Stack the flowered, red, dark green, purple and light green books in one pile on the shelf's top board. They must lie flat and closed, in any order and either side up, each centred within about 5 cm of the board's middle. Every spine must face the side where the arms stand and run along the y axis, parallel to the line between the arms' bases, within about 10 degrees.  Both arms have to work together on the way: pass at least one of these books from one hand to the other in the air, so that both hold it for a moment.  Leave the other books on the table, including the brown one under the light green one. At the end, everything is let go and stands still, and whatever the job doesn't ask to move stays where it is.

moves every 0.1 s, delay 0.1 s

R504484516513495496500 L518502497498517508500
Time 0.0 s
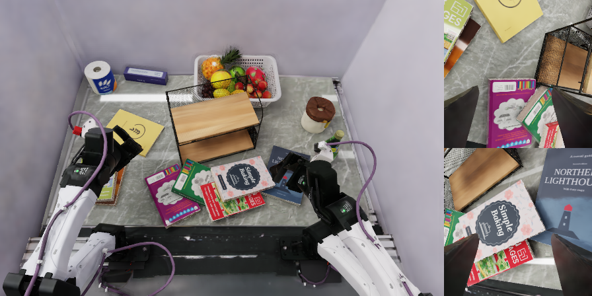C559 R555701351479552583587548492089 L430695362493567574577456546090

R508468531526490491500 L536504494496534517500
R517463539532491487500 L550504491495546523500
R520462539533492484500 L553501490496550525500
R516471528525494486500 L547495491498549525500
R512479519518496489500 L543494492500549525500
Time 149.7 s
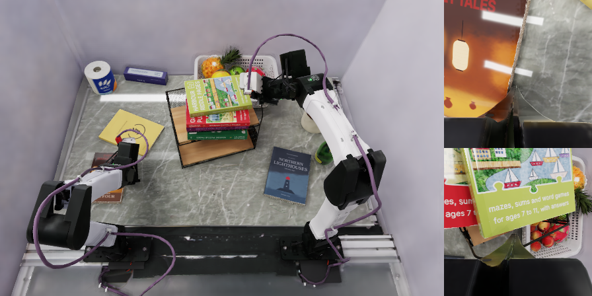C559 R528674403431562536500450586000 L419739362473583549596519521000

R493502486 L491500499500503502500
R493502488 L491500498
R493502488500501499500 L492500497500502502500
R495503489 L496501496500501501500
R497504490499499500500 L499500494500500501500
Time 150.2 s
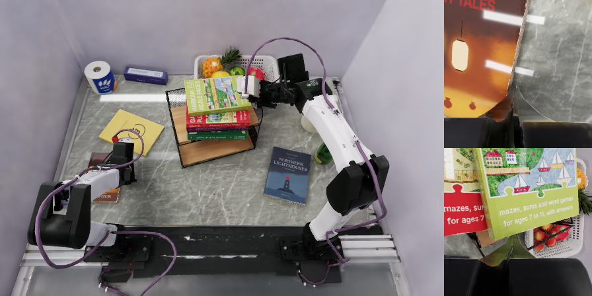C559 R527674400431562537500449586000 L416740362473583548596519521000

R504502490498499499500 L506498491498499501500
R511500491497498499500 L512496488497499502500
R517489492497499499500 L516485488496500502500
R522478494 L518475491497501502500
R518470501501500500500 L514468500501500501500
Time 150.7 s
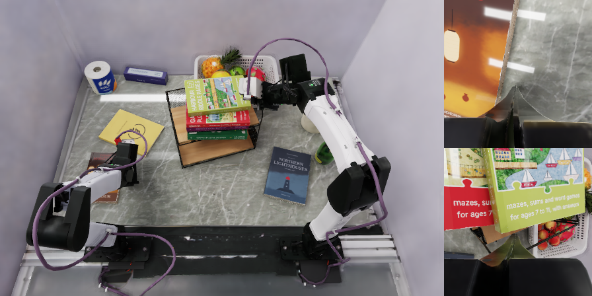C559 R529672398431563536500451587000 L419739360473584546596520519000

R512474503502500500500 L510467506504500501500
R504492501 L505479502
R500507499496499499500 L502489497
R500513499495499498500 L501495496
R500513499495499498500 L501495496
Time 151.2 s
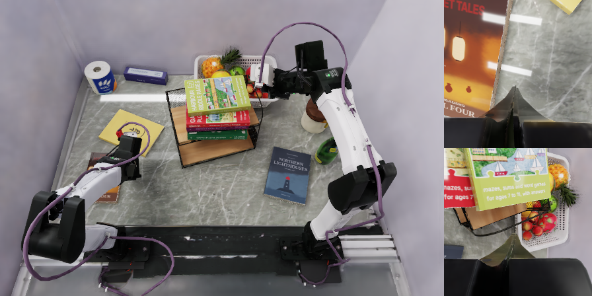C559 R534661400431560540502446584000 L422731362474583549596519520000

R500511500496499499500 L501495498
R499509500497499499500 L501494499
R499506500 L501494500
R499504499 L500495500
R500502500 L500497501
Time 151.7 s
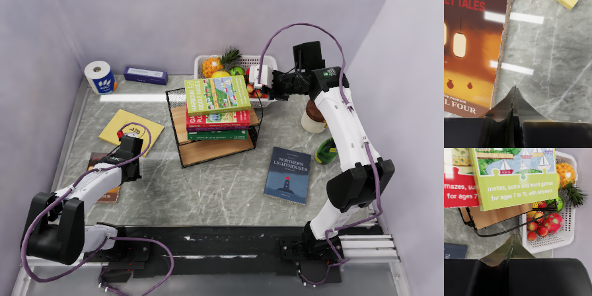C559 R534664399431562537501449586000 L423730361473583549596520519000

hold
hold
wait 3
R495507507502501501500 L500490494497500501540
R491515514504501501500 L499479488494499501540
R488524513503501501500 L501466489496499501540
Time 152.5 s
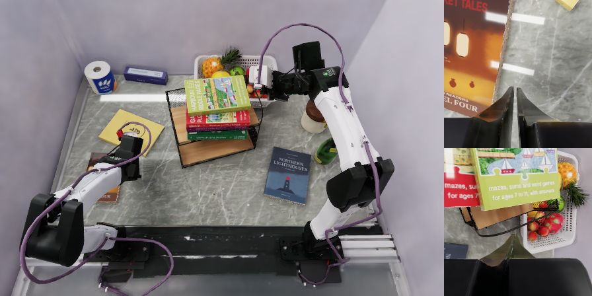C559 R534665400431562537500449586000 L423728361472583548596521519022

R487529509 L500460491499499501512
R485522504500501500500 L500461489502499502508
R484514501 L500463487504499502500
R484505499 L500466486506499502500
R484506497 L500466487507499501500
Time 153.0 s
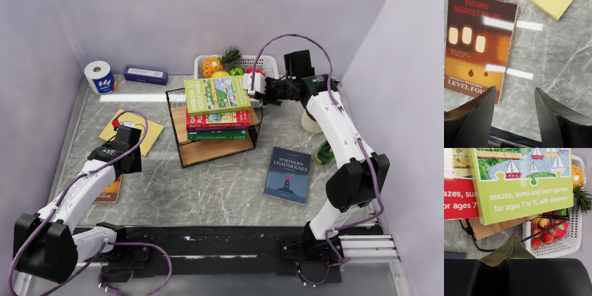C559 R530673402430562536500449586000 L424713361472581552596520520049

R486505494500503499500 L500473491506499501500
R487502493500503499500 L500480494505499501500
R489499492501503499500 L500491496
R489499491501503500500 L499498497500500500500
R488499489
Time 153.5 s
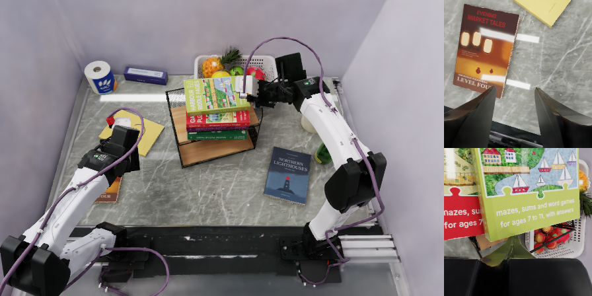C559 R526675401431563536499450587000 L426702359472575560596518522049

R488497488
R490495489
R492493491502500501500
R498494493
R502494493502499501500
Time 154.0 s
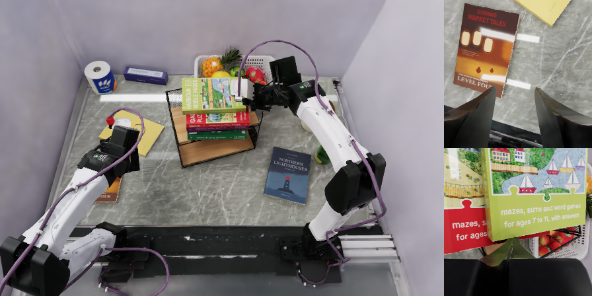C559 R523676398432564535499451587000 L425702358472575560596518522049

R510492492501499500500
R519490491499498500500
R523483491
R523475494501500501500
R516471495
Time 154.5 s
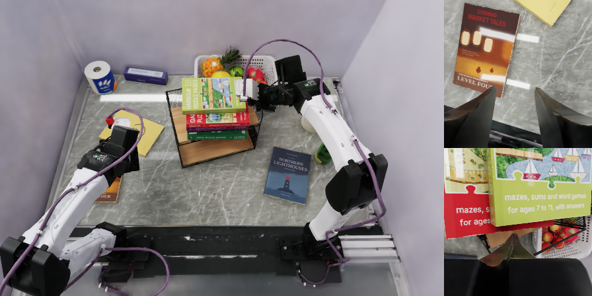C559 R528675398432565533499453588000 L425702358473575560596517522049

R511477494
R507481494
R506484496501500500500
R505487499
R504490500501501500500
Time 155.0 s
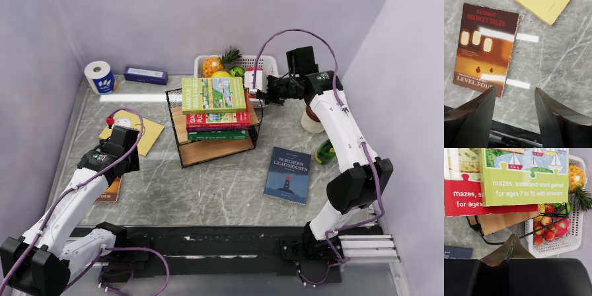C559 R531668398431564535499451587000 L425702358473575560596517522049

R504493502501501500500
R504494503
R503496503
R502497502
hold
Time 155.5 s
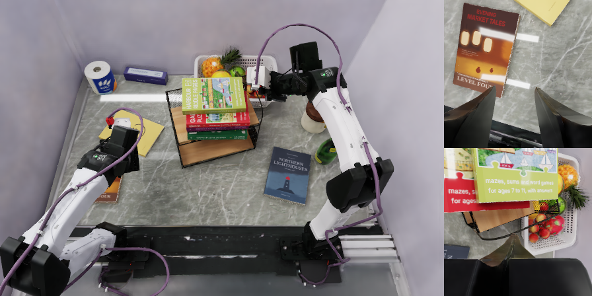C559 R532664399431563537500450586000 L425702358473575560596517521049

hold
hold
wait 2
R509497488500499500540
R517496475500498500540
R522494467499497500540
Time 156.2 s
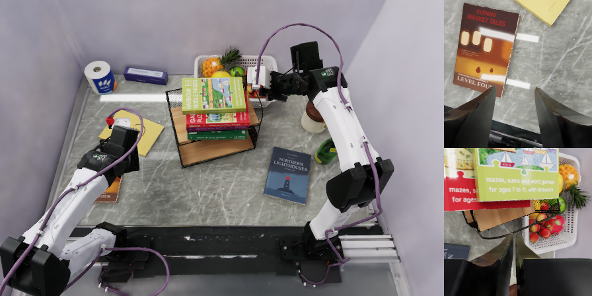C559 R532664398431563536500450587007 L425702358473575560596517521049

R525491457500498500512
R522489455501498501508
R518494458
R515499463
R511502470
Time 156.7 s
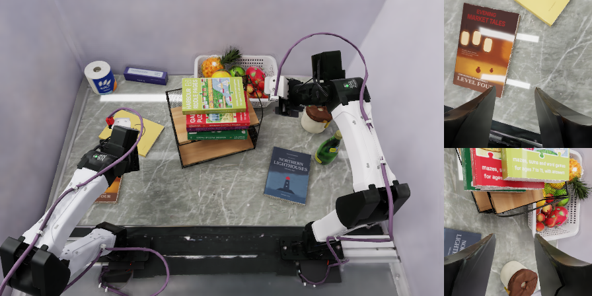C559 R542660386431562537500449586049 L425702358473575560596517521049

R509507473
R507506476
R506505478
R505504481
R503505485
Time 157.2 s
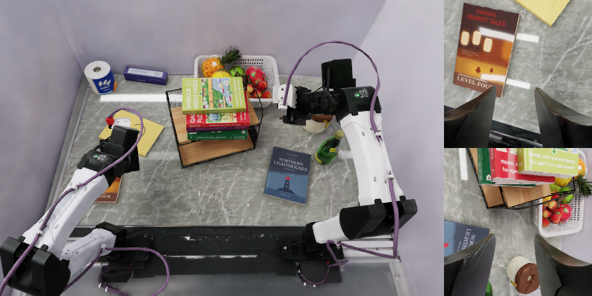C559 R546660379431562536499449586049 L425702358473575560596517521049

R503505486499500500500
R503505486
R505504485499501500500
R505502486
R504503489
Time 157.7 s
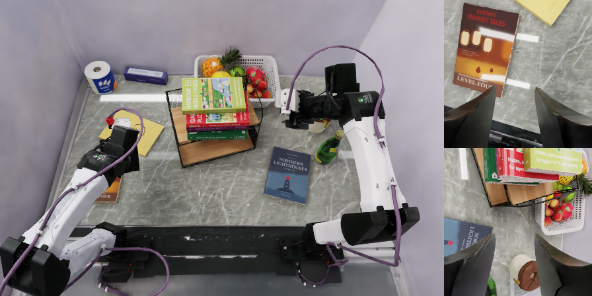C559 R547660376431562537500448586049 L425702358473575560596517521049

R502505491
R500507493
R500507493
R500507493
R500504494
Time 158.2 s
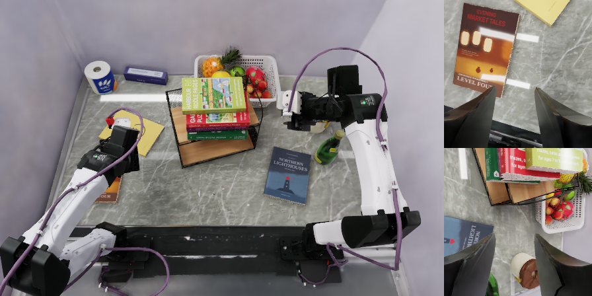C559 R548660375431562537500449586049 L425702358473575560596517521049

R500501496
R499499498
hold
hold
hold
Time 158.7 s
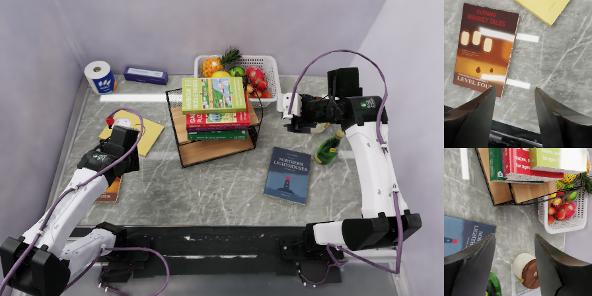C559 R548660374431562537500449586049 L425702358473575560596517521049

hold
hold
hold
hold
hold
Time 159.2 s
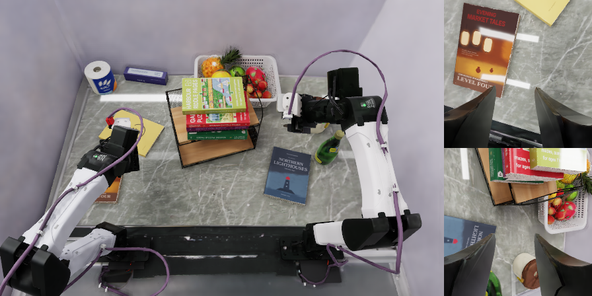C559 R548660374431562537500449586049 L425702358473575560596517521049

hold
hold
hold
hold
hold
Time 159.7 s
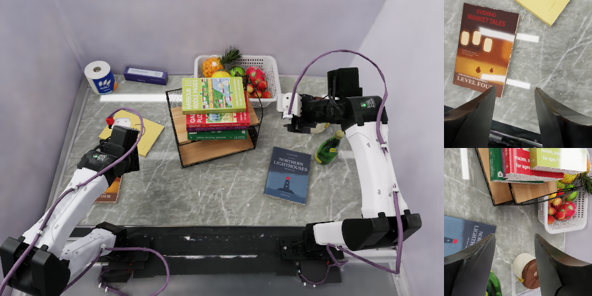C559 R548660374431562537500449586049 L425702358473575560596517521049

done
